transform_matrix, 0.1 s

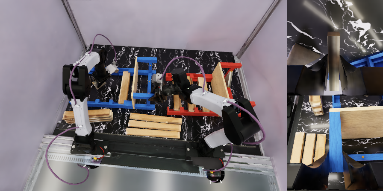R 244 -16 144, 4 93 -36, 100 -5 -2, 24. L 382 317 45, -2 9 -100, -74 -67 -5, 18. Camera -193 -1 899, 51 3 -86, 3 -100 -1
right matrix: 0.033 0.999 0.041 0.244 0.364 -0.051 0.930 -0.016 0.931 -0.016 -0.365 0.144; gripper: 0.024
left matrix: 0.673 -0.739 -0.017 0.382 -0.735 -0.672 0.088 0.317 -0.077 -0.047 -0.996 0.045; gripper: 0.018

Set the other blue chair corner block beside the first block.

right matrix: 0.033 0.999 0.041 0.243 0.363 -0.050 0.930 -0.016 0.931 -0.016 -0.365 0.142; gripper: 0.000
left matrix: 0.672 -0.736 -0.085 0.370 -0.731 -0.677 0.088 0.319 -0.123 0.003 -0.992 0.027; gripper: 0.000
